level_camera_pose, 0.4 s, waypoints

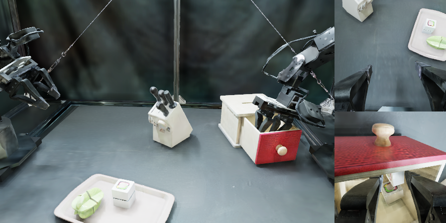R 261 360 651, -34 94 -9, -90 -35 -27, 31. L -285 235 619, 76 65 1, 2 -1 -100, 69. Camera 416, 0 40 92, 100 0 0
R565590413466594491410465473031 L429559405576565501502499400069

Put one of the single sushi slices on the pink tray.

R564590414463593493410462477032 L429559405576565501503499400069
